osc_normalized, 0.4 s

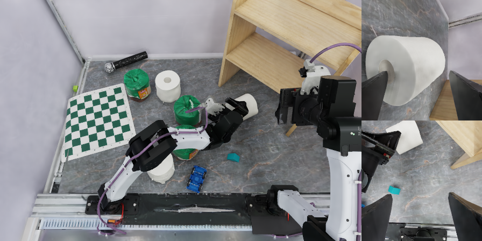R 217 -295 333, 75 5 -66, 7 -100 0, 77. L 373 -184 100, 93 -24 -28, 12 -53 84, 82. Camera -161 11 951, 49 3 -87, 1 -100 -3

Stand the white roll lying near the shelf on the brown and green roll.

[0.000, 0.000, 0.000, 0.000, 0.000, 0.000, -0.72, -0.004, -0.003, -0.008, 0.008, 0.003, -0.003, -0.85]
